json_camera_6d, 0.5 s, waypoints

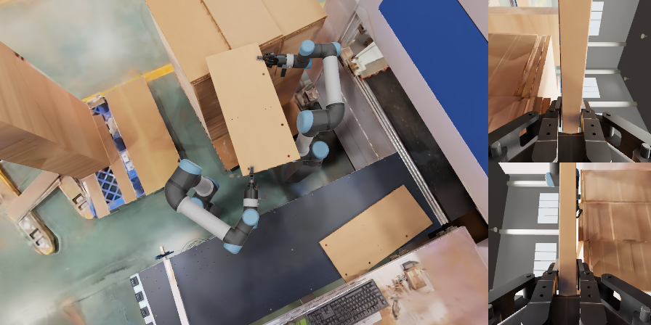R 41 40 1443, 4 -98 20, 1 20 98, 18. L 90 -604 1582, -100 -6 1, 0 -21 -98, 17. Camera 1941, 0 -20 -98
{"right": {"position": [0.041, 0.040, 1.443], "rotation": [0.999, 0.037, -0.017, 0.009, 0.202, 0.979], "gripper": 0.018}, "left": {"position": [0.090, -0.604, 1.582], "rotation": [-0.064, 0.975, -0.213, -0.001, -0.213, -0.977], "gripper": 0.017}}

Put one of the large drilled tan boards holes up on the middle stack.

{"right": {"position": [0.039, 0.009, 1.454], "rotation": [0.999, 0.048, -0.011, 0.001, 0.207, 0.978], "gripper": 0.000}, "left": {"position": [0.096, -0.639, 1.590], "rotation": [-0.086, 0.975, -0.206, -0.004, -0.207, -0.978], "gripper": 0.000}}
